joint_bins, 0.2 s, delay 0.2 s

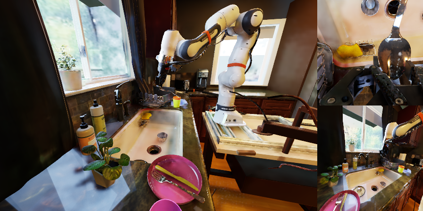R joints 4 -15 18 -137 -11 133 38, 483 158 247, 24 -13 -96, 18 98 -9, 43. Camera 309 934 377, 21 -93 -31, -97 -22 0

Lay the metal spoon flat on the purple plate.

138 148 140 145 127 117 153 11
